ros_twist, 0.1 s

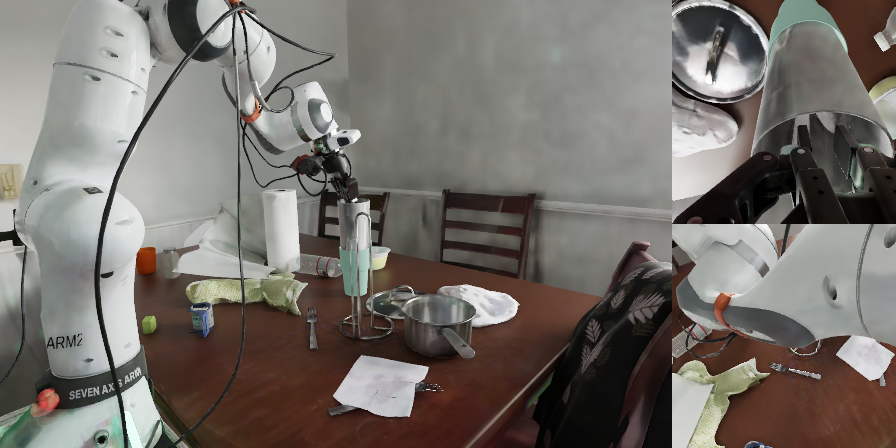R 694 138 258, 33 -14 -93, 38 93 -1, 24. Camera -122 -620 443, 69 70 -21, 71 -71 -4

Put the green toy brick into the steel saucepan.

twist: {linear: {x: 0.000, y: 0.000, z: 0.000}, angular: {x: 0.00, y: 0.00, z: 0.00}}
gripper: {position: 0.024}
